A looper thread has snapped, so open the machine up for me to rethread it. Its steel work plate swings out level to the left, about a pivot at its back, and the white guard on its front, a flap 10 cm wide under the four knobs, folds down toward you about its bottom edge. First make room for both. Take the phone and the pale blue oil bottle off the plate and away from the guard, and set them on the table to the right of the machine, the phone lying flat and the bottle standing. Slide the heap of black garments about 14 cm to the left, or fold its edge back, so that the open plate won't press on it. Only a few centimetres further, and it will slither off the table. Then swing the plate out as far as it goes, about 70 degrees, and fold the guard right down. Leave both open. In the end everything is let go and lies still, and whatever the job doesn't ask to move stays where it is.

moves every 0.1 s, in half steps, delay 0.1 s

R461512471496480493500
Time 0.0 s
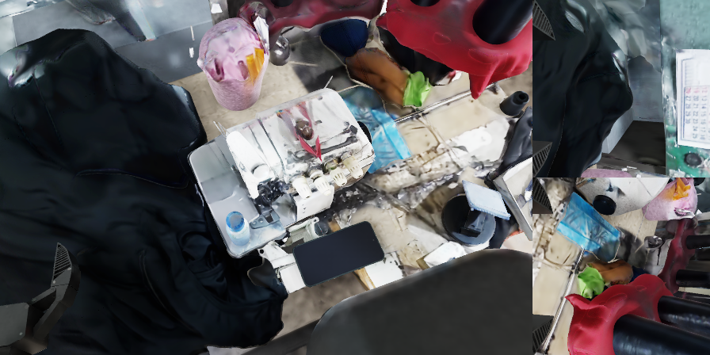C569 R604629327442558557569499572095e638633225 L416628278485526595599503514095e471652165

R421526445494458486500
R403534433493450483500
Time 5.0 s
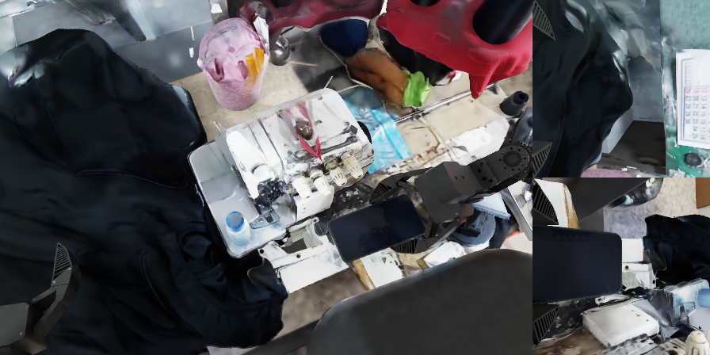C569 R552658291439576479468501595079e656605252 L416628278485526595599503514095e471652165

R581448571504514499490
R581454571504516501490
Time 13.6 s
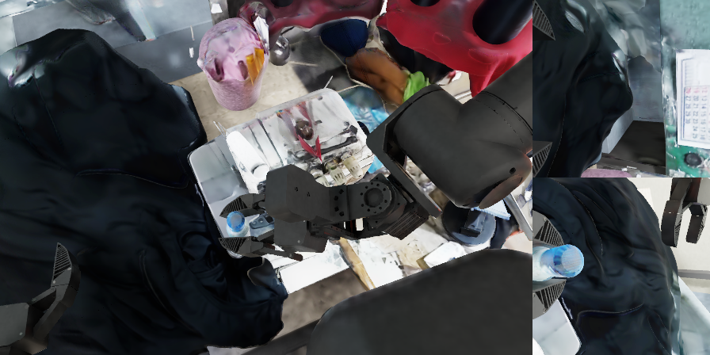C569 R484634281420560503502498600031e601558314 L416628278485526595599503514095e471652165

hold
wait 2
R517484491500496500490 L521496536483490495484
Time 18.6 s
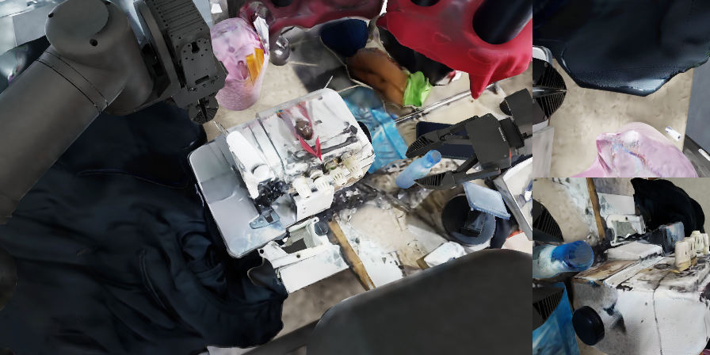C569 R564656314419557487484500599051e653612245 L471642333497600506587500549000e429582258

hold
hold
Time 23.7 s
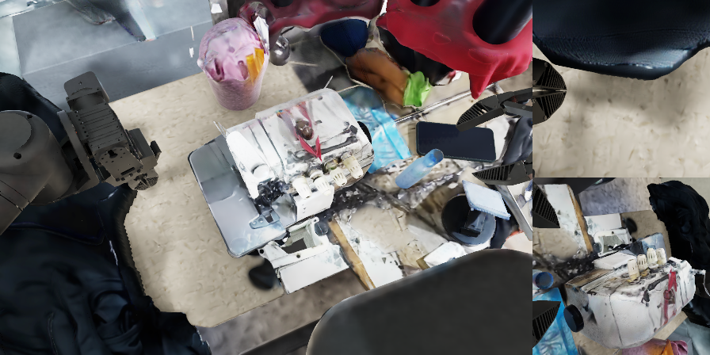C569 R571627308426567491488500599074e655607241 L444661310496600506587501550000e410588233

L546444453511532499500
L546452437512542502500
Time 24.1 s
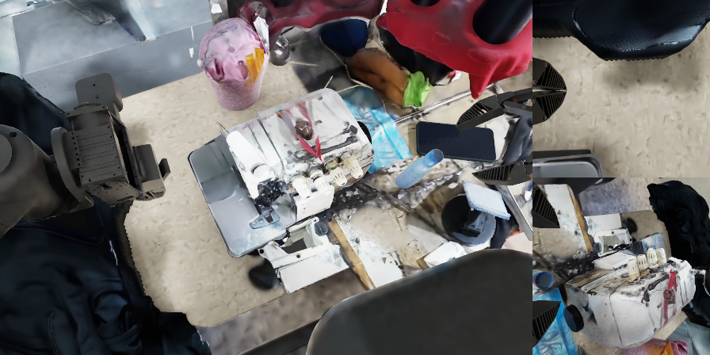C569 R571627308426567491488500599074e655607241 L452651299498599515597499524000e406583224

L548458425514548502500
L549462427515546500500
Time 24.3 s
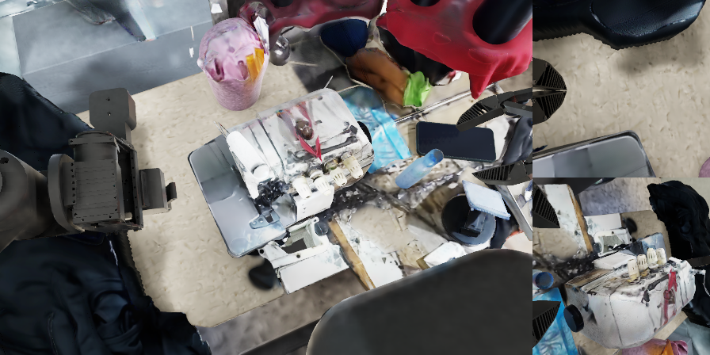C569 R571627308426567491488500599073e655607241 L455648293499598518599499512000e405581220

L559466436515548500500
L565470444512548502500
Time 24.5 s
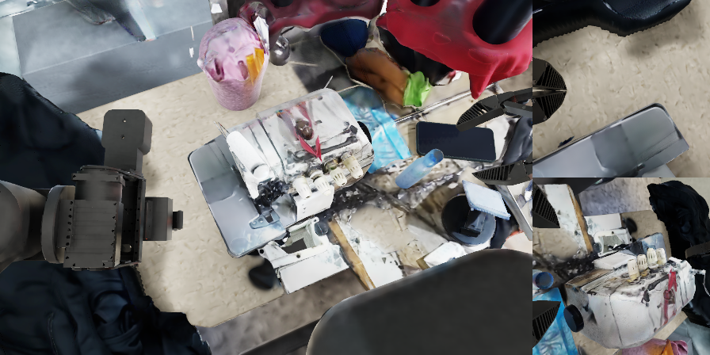C569 R571627308426567491488500599074e655607241 L462644284503597524600499491000e404580215

L579482459512548502500
L590490473512548502500
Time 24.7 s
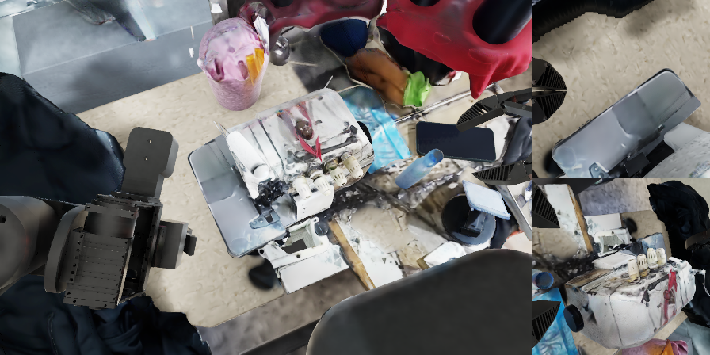C569 R571627308426567491488500599074e655607241 L469642280506596528597501474000e404579215

L604500479510550503500
L611506486508550502500
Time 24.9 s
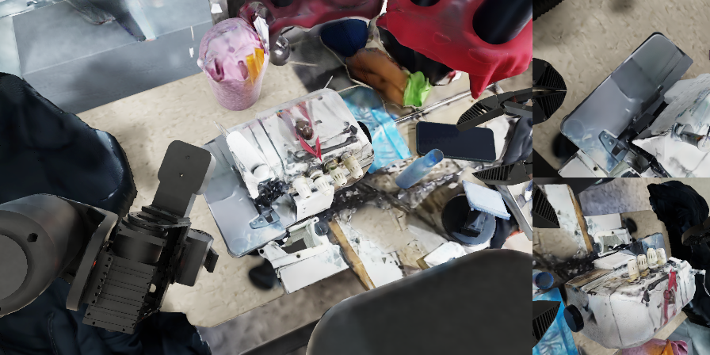C569 R571627308426567491488500599074e655607241 L479642279510595530591504458000e406579222

L608510495508546502500
L601510504510540503500
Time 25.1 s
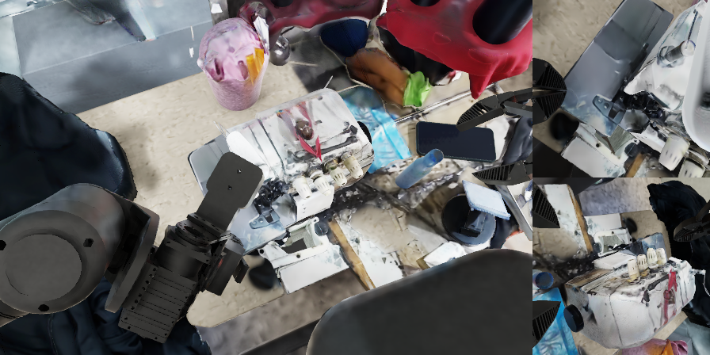C569 R571627308426567491488500599074e655607241 L487642279513594531585506447000e408578228

L595512516511530503500
L588514527513522504500
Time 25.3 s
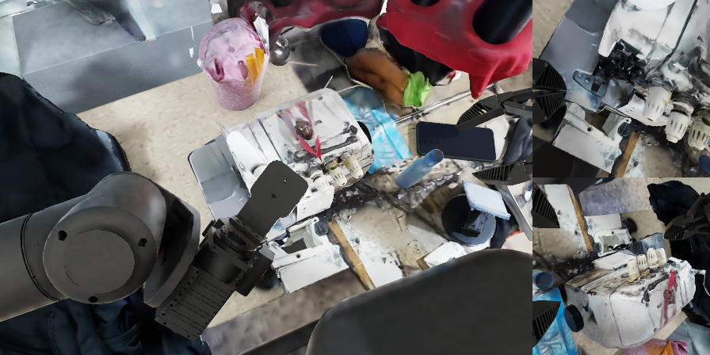C569 R571627308426567491488500599074e655607241 L499644281516593535575512435000e414579240

L578518538513514504500
L575518544513512504500
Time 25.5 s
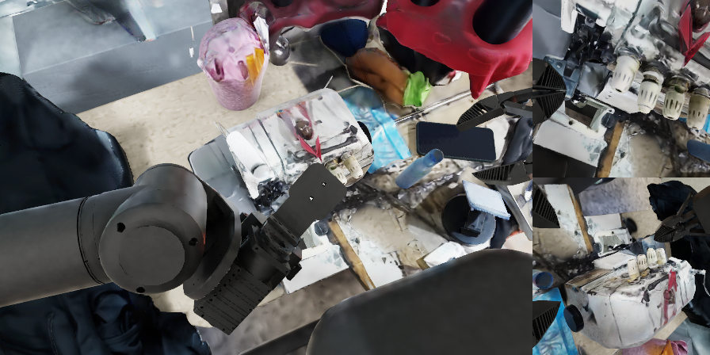C569 R571627308426567491488500599074e655607241 L507645286516591539572517432000e420579249

L546512522506506502500
L516506501
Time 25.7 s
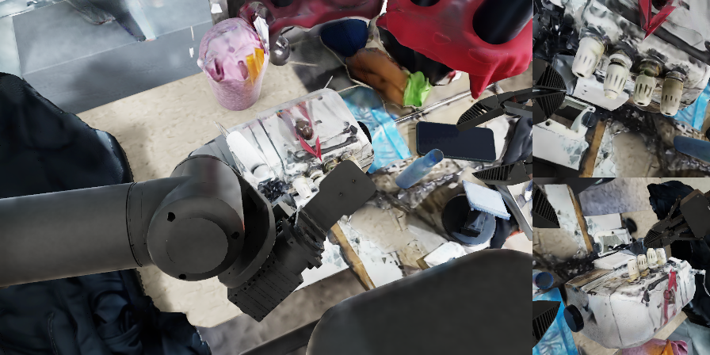C569 R571627308426567491488500599074e655607241 L512646289516589542569520431000e424580253

L503502497
L504500495
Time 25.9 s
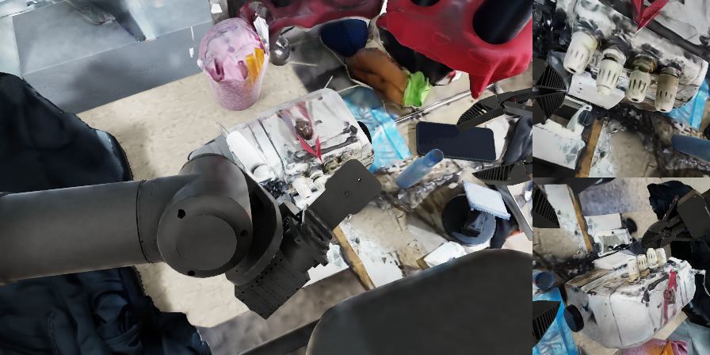C569 R571627308426567491488500599074e655607241 L512647289515589542570520431000e425580254

L504500495
L504500495
L503500497
L503500497
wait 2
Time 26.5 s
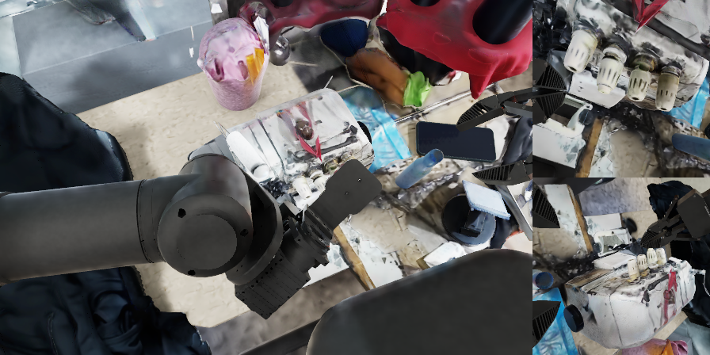C569 R571627308426567491488500599074e655608241 L513647289516590541570519431000e425581254

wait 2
R478504489499502504500 L497520503
R456508478500502506500 L493540508
R447512469500500506500 L485538502
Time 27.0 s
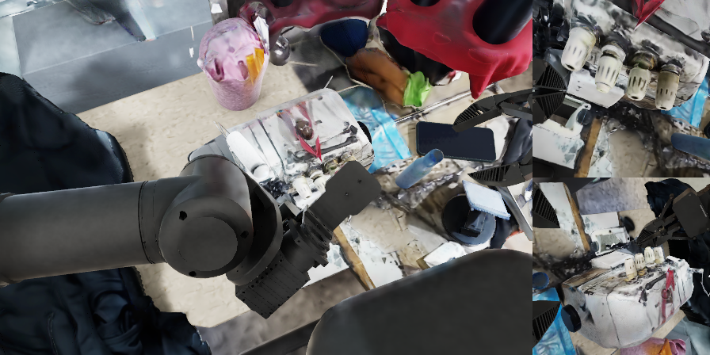C569 R568627307425565492490500599074e655608241 L513649289516589542569520431000e425582254

R449514470498502508500 L480524498
R448518472498504508500 L474510484500502500500
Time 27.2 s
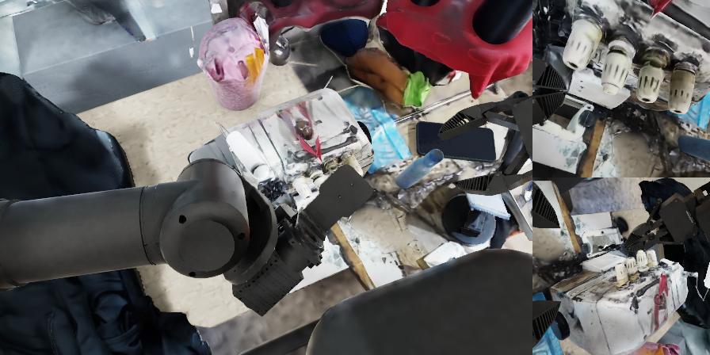C569 R561628304423563493491499600074e654610240 L511653289516590541570519431000e423585252

R448522472498504508500 L469504470
R447530469498504508500 L464502462500504500500
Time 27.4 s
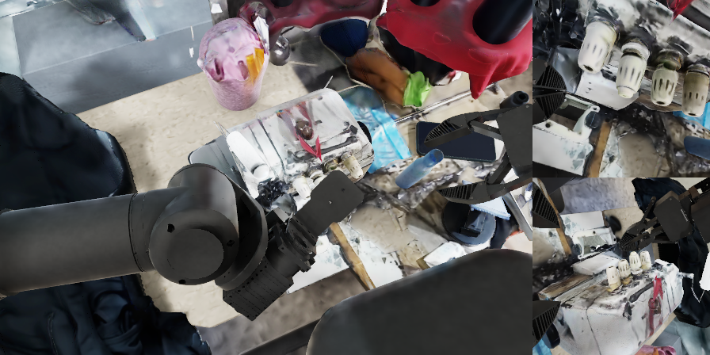C569 R556631301421561494493499600074e654611239 L508653286517590541569519430000e420585249

R447538469498506508500 L462502461502506501500
R447554467497508510500 L453500456501506502500
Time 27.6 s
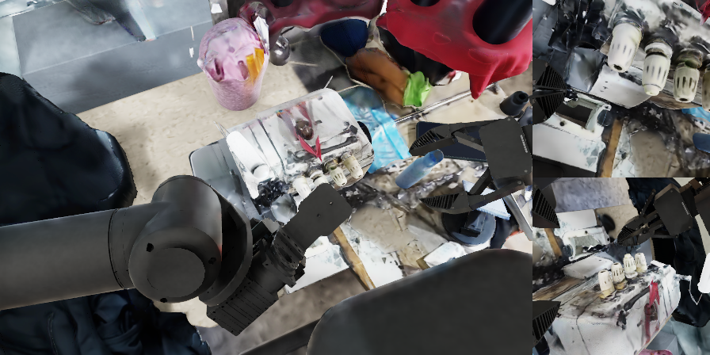C569 R550634299419559497495499600074e653613237 L504653282518589541567519429000e416586244

R447564467499510510500e496496463 L447500455499506502500
R446570465497510510500e499490468 L439500459500506500500
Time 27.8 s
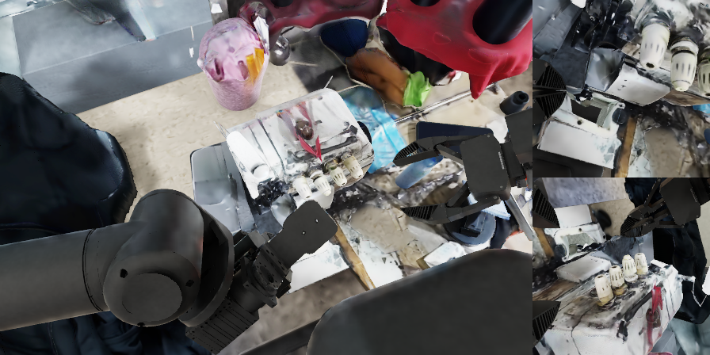C569 R545640297417556501500498600074e652613234 L499653277518590540566519427000e412586237

R446574463495510509500 L434500463500504500500
R448572465495514511500 L428500468502504501500
